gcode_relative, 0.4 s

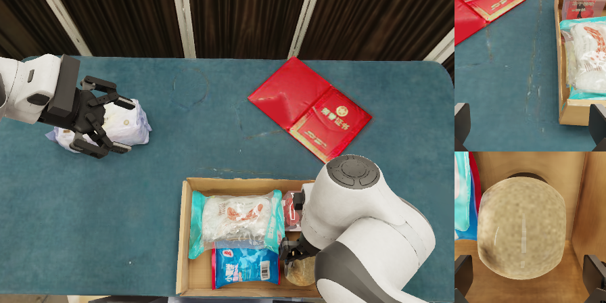R 185 -194 123, -34 -3 -94, 6 -100 2, 79. L 411 191 291, 4 -70 -71, -100 -7 0, 85. Camera 160 -12 849, 35 1 -94, 5 -100 0

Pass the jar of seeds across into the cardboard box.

T1 G91 G1 X52.1 Y25.4 Z71.9 A0.1 B-4.6 C0.3 S79.1
T2 G91 G1 X0.3 Y0.3 Z0.0 A0.0 B0.0 C0.0 S85.0
